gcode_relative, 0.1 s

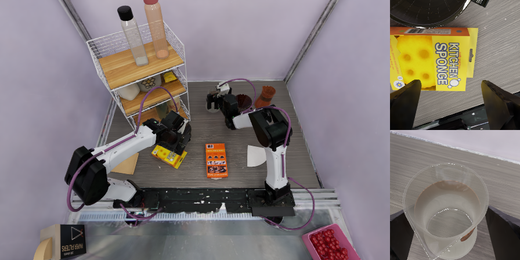R 537 -81 92, 93 33 -17, 34 -94 1, 86. L 219 135 101, 29 -15 -95, -47 -88 0, 76. Camera -112 15 855, 49 2 -87, -1 -100 -3

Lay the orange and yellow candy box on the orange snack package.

T1 G91 G1 X-11.4 Y-4.0 Z8.5 A-0.2 B0.4 C0.0 S86.0
T2 G91 G1 X0.0 Y0.0 Z0.0 A0.0 B0.0 C0.0 S76.7
